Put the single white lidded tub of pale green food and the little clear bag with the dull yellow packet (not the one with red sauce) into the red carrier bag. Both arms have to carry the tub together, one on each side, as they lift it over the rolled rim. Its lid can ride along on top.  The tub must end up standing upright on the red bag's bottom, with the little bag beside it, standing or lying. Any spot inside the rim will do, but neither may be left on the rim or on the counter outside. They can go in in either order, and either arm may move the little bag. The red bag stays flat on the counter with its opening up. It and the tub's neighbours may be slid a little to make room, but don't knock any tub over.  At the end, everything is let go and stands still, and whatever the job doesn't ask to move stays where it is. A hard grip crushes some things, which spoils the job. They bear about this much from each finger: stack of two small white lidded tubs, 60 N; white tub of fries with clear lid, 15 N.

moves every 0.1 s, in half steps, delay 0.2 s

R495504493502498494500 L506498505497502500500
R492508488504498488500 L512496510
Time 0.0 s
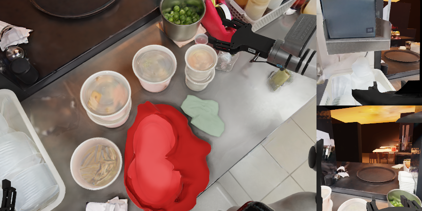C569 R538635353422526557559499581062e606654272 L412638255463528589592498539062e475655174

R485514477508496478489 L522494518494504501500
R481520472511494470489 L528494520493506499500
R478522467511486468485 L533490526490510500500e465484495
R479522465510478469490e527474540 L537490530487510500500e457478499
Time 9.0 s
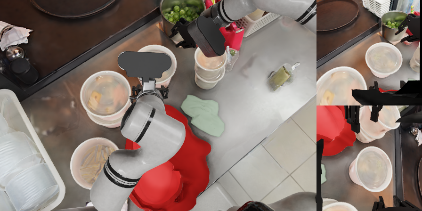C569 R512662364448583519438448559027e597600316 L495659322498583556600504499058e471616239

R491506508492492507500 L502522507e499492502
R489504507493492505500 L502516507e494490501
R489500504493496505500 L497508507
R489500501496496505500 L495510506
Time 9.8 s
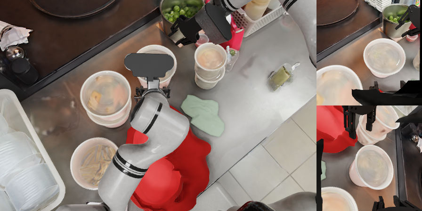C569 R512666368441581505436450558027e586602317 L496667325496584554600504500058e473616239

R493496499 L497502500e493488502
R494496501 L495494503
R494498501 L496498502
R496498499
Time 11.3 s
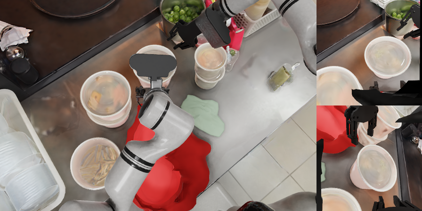C569 R510671367439579503437449558027e585606316 L495673327491584553600509501058e475616240

R493542489 L501526514e506490505
R496538489 L500518516
R494524488 L507510516
R493514484 L517506517
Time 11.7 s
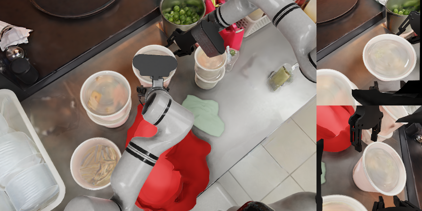C569 R509679365438579503438448558027e585610316 L495679331491584553599510501058e478615242

R496514479 L519500515
R501514480 L514498508
R502512478 L511496509e507480508
R500512477494496498500 L510496510e507478508
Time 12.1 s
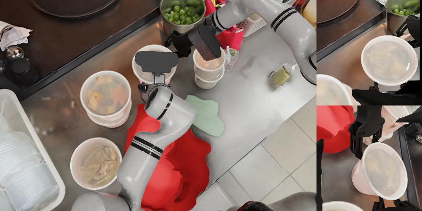C569 R507680365438578505438447558027e586612315 L496680334490584553599510501058e481614243

R500496477494496498500 L508478509
R498480477494498498500 L508462506
R495456478 L505438507
R489434481 L504422508
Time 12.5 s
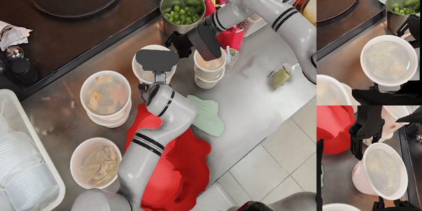C569 R507679364439579504438448559028e588611315 L496680333490585551599511502058e481611244

R490426474 L506416499
R494426467 L508416491
R499440463 L513430487
R502454463 L514444489506504499500
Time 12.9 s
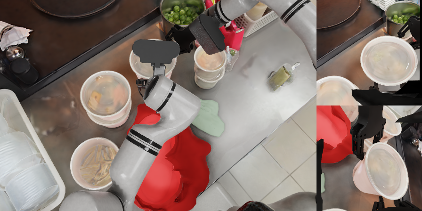C569 R507667361439579504438449560028e591606316 L496667331490586551599511502058e478605244

R500476472 L513466497
R494488482 L509482508
R491496485 L508490509
R491496485 L509490508
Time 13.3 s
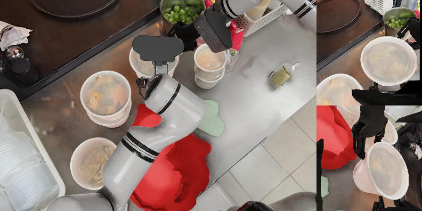C569 R508660357439579504438449559028e595603316 L496659328490585551599511501058e476602244

R491494485 L509490508
R491494485 L508492509
R489494486 L507492508
R490496487 L507492508
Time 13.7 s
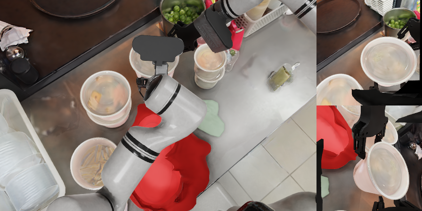C569 R509660357439580504438449560028e596603316 L496659328490585552599511501058e476602244

R490496487 L509492508
R490496487 L509492508
R490496487 L509492508
R490496487 L509494508
R490496487 L508494506
R492496488 L508494506
R492496488 L508494506
R492496488 L508494506
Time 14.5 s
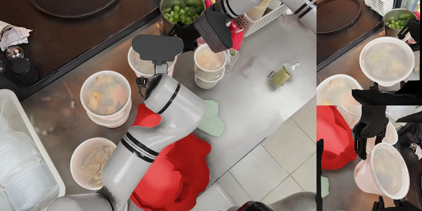C569 R509660357439579504438449560028e596603316 L496659328490585552599511501058e476602244

R492496488 L507494503
R490496487 L507494503
R490496487 L506496505
R490496487 L506496505
R490496487 L506496505
R490496487 L506496505
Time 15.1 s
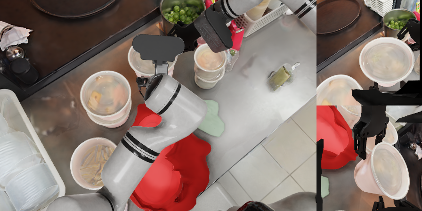C569 R509660357439579504438449560028e597603316 L497658328490585552599511501058e475602243

R490496487 L506496505
R490496487 L506496505
R490496487 L506496505
R495494478 L508494496501504498500
R498492468497498503500 L512492489
R504488454496500505500 L516488474501506498500
R508484442496500505500 L519486464501508498500
R510482431496502505500 L517484450501508498500
R509482422495502506500 L515484443501510498500
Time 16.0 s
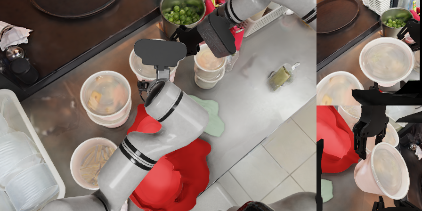C569 R511659352439579505439449561028e601603315 L498657323491585552599511498058e473602242

R505488443496500505500 L510488462501508498500
R499490440496500505500 L506490461501506498500
R495486427495502506500 L503490446501506498500
R495490437498500506500 L502492456501506498500
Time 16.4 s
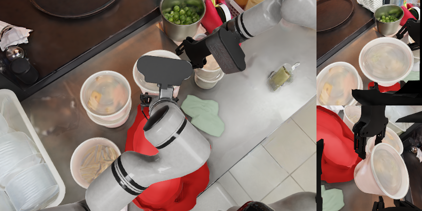C569 R514657341438578505442450564028e611602312 L500655313494585552599511493058e467603239

R488490439498500506500 L497494459501506498500
R483490425498500506500 L493494445501508498500
R485492436498498506500 L494496457501506498500
R483492438498500506500e507512495 L491498457503504497500e478520480
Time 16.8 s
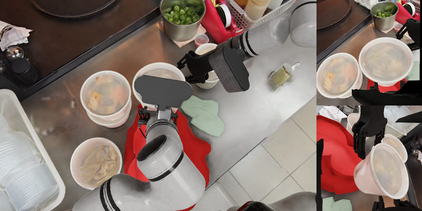C569 R514656327437577506445450567028e617602310 L499654299497586552599511487058e461605235

R481492425497502507500e503512497 L490496446503506497500e473522473
R483494435498498506500 L490500456
R482494437498498506500 L490500456500504500500
R478492426498500509500 L488500444503506500500
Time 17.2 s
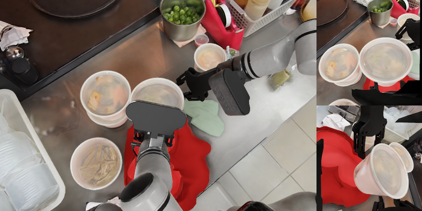C569 R513656318436577507448450569028e618602309 L497654290499585552598511484058e456608231

R478492438498498509500 L490502456
R480512455499496507500 L491524472500502500500
R481536459499498507500 L495544478501504498500e479526465
R485550467498498506500 L499558486e483538463
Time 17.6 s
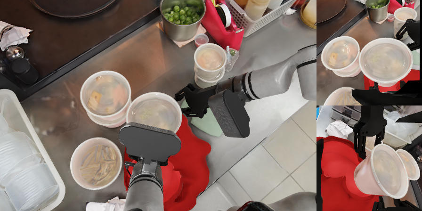C569 R512658307435576508450450571028e617604309 L495655281500585552598511481058e451610226

R485550483498496506500 L500558500
R486546489498496506500 L505556504
R486540489498498506500 L507548503
R486528489498498506500e499542482 L506536502
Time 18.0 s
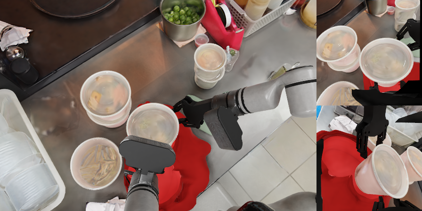C569 R511671304435576507450450571028e617614307 L494668278501585552597511480058e449618219

R486520489 L506528502
R487516487 L507524503
R489512488 L507520503
R488508490 L507516503
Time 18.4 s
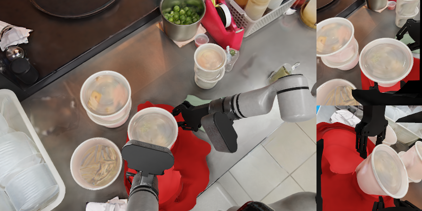C569 R511678304435576507450450571028e618621304 L494675278501585552597511480058e449623215

R487504487 L507512503
R491506485 L507510501
R493508484 L508512499
R493510484 L510514500
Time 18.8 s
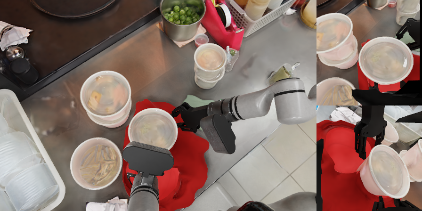C569 R511680304434575508450449571028e618623302 L494678278501585552597511480058e449625214

R494508485 L513510500
R494504485 L513506500
R494500485 L511504499
R493498487 L511504499
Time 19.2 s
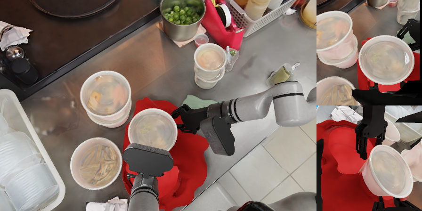C569 R511682304434575508451449571028e619624301 L493679278500585553597512480058e449627212

R493498487 L511502499
R493498487 L511502499
R493498487 L511502499
R493498487 L511502499
R493498487 L511502499
R493498487 L511502499
R493496487 L511502499
R493496487 L511502499
R493498487 L511502499
R493498487 L511502499
R497496495 L505502497
R500496503 L499502494
R505496504 L493500492
R506494505 L487500487
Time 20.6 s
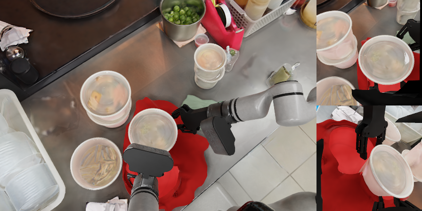C569 R511682304434574507450449570028e619624301 L494680278501585553597511480058e449627212

R519480502 L485484475490500500500
R533468501 L485472462482500501500
R543468507497506497500 L470464458483500502500
R548472513494512495500 L455464454486500499500
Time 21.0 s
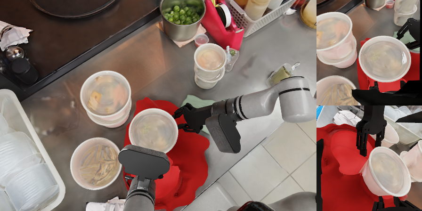C569 R513679303432574505450450571028e623620301 L494676275505586551597508478058e447624210

R540480514494510495500 L456474459487500500500
R533490516492512494500 L447484460492498501500
R529490521489518494500 L437480460
R532492524489520494500 L430480456494496501500
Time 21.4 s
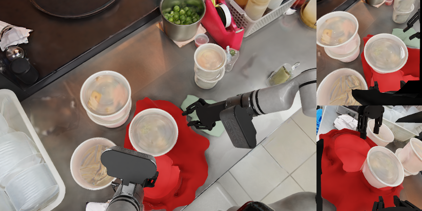C569 R521673305435575505454455576028e629612299 L488667269507589546597505475058e442616207

R523496516494514495500 L453492469494498501500e487498456
R523498516495514493500 L451492468496496502500e491500457
R526492519492518494500 L445484460497496503500
R528490523492520494500 L431482455498494506500
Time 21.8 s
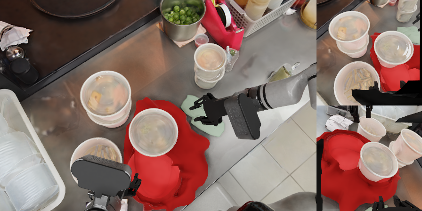C569 R526671308438578508462462585028e631607299 L478662264508588546597505475058e437614196

R520496516497512495500 L454492465496496505500
R525496517495514493500 L456492465492496501500
R531492522491524492500 L447484460490498500500
R530492524493522492500e504486498 L445486460490496500500
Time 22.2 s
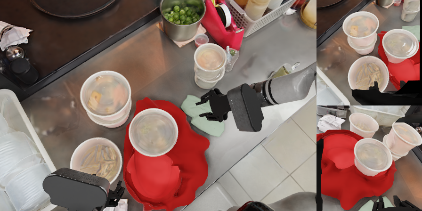C569 R531670310442581510471468590028e632603299 L468657259505588548597507476058e436611186

R537492525493524492500e505486497 L459492465490498500500
R544490528492532491500 L465494470491498498500
R552492531492534488500 L479500478493498499500
R550490530493532489500 L491508482493498499500
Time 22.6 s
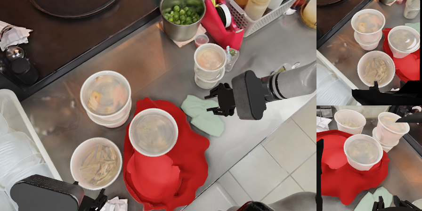C569 R537667315448584514488476596028e633599298 L459652255505589545597506476058e435608180

R553492533493536492500 L499510486
R558496534496536492500 L497508487
R560498533493534489507 L497508487
R562498532489534491507 L497508487
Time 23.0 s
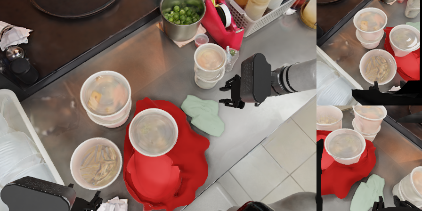C569 R547666320458588521512482598028e634593297 L458652254506590544597506476058e435607179

R563498533488536493508e510488488 L499506492
R566502530488534490505 L499504494
R564502529488534490506 L500502497
R563500530488534493500
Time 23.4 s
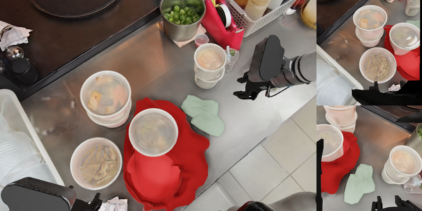C569 R560665326469592522535489593037e636589294 L458653252505590543597505476058e435607179

R565500532488534493506
R565500532486534492505
R564500529486534492506
R561498529488534490500
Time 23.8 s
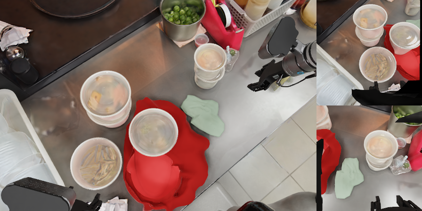C569 R572665332479596519556496583043e637586293 L458653252506590542597505476058e435607179

R563500530488534490506
R560498531488534493505
R561498529486534492506
R558498527489530491500
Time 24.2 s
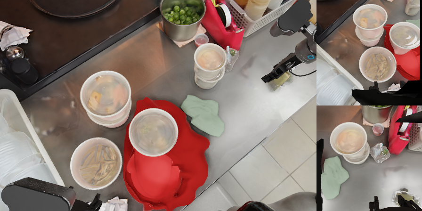C569 R586665338490599512577500564051e635584295 L458653252506591542597505476058e435607179

R535498518494518495500
R528500513494516495505e493512512
R530500514493518497500
R530502517495516496500
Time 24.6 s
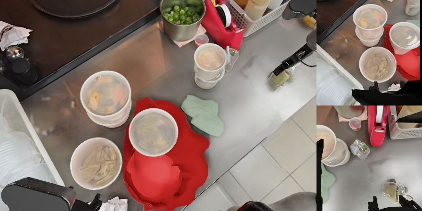C569 R595665342495600507586501551055e633584297 L458653252506591542597505476058e435607179

R526502513495512496500
R518502509497508497500
R515500507498508496500
R518502507498508496500
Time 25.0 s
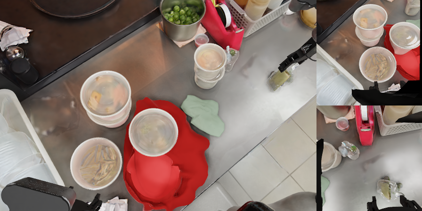C569 R599665344497600503591501542059e631585299 L458653252506591542597505476058e435607179

R518502509497508497500
R519502508497508497500
R517500508498508496500
R513500506
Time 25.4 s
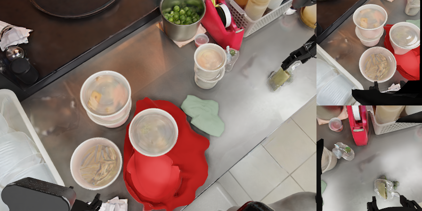C569 R602665345498600501593501537059e630586300 L458653252506591542597505476058e435607179

R507502503
R506502502
R506502502
R506502502
